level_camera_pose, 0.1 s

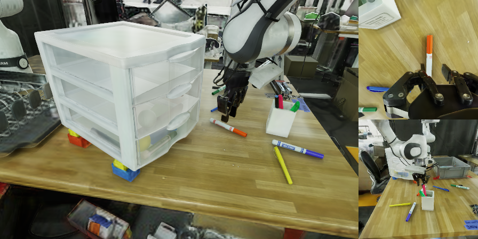R 173 362 598, 0 100 0, -68 0 -73, 38. Camera 415, 2 54 84, 100 -3 0
R543590399500600500432500427038

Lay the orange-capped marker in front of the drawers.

R544590399500600500432500426038
